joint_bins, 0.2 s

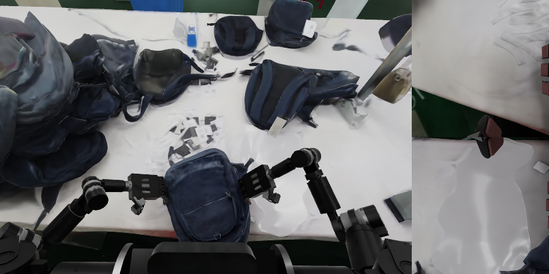R joints 141 -73 -124 -62 74 95 -79, 390 -293 177, -73 -13 -67, 61 32 -72, 110, tips -37 85 165, 37 205 224, 33 232 200, 34 250 167. L joints 49 57 135 98 99 62 40, 348 291 151, -71 -32 -63, -70 23 67, 111, tips -32 -92 164, 29 -212 209, 23 -239 185, 22 -256 154. Camera 28 -8 1390, 49 1 -87, 1 -100 0

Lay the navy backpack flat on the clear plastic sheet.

128 131 129 128 130 129 125 245 128 128 128 128 128 128 128 128 128 128 128 128 127 132 129 126 132 128 126 236 128 128 128 128 128 128 128 128 128 128 128 128
